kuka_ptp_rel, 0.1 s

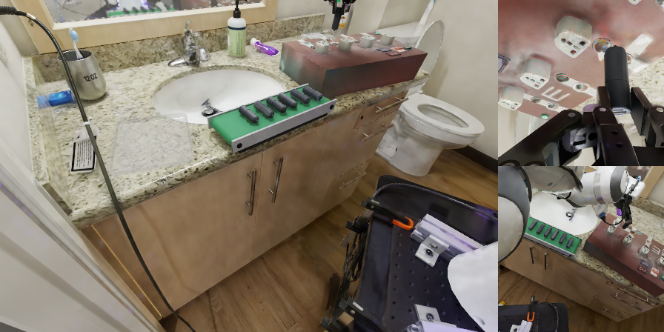R joints -10 19 -37 -110 -29 144 67, 540 448 200, 56 -7 -82, 4 100 -5, 21. Camera -309 314 354, 65 30 -70, 45 -89 4

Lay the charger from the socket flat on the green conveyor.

PTP_REL {A1 -0.19, A2 -1.34, A3 1.12, A4 -1.00, A5 2.28, A6 -0.52, A7 -3.59}
GRIP(0.0)
